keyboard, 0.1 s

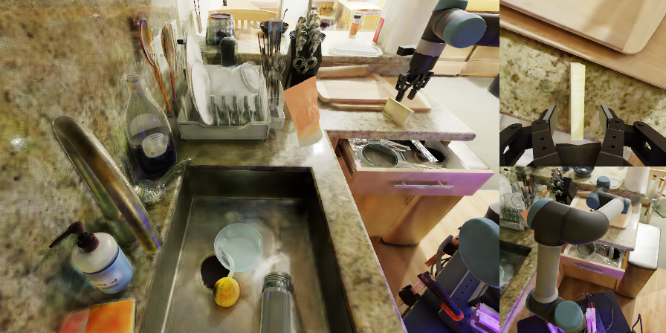R 592 404 841, 0 100 0, 94 0 35, 50. Camera 502, 2 68 74, 100 -2 0

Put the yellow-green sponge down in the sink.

> f12
